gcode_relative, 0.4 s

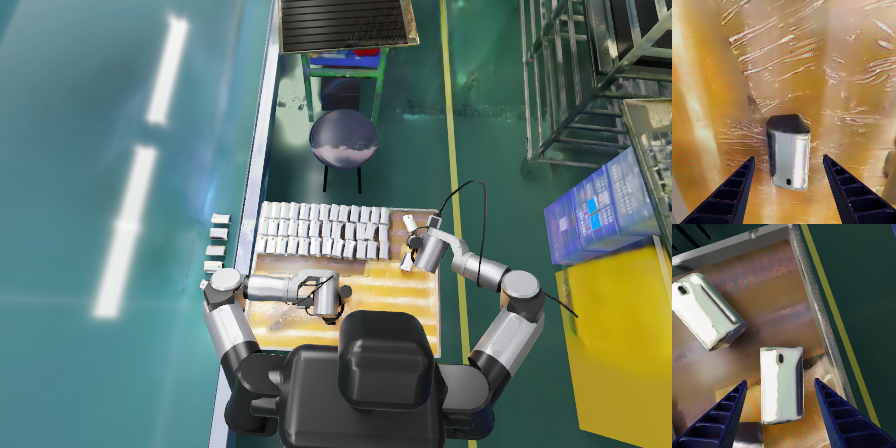R 463 -243 34, 39 -13 -91, -31 -95 0, 63. L 232 73 37, 0 0 -100, 100 0 0, 64. Camera 68 48 1319, 34 2 -94, 4 -100 -1

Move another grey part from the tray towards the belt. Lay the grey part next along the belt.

T1 G91 G1 X4.0 Y-1.2 Z-8.7 A-0.1 B0.3 C0.2 S27.2
T2 G91 G1 X0.2 Y0.3 Z-10.0 A0.1 B-0.4 C-0.2 S27.1
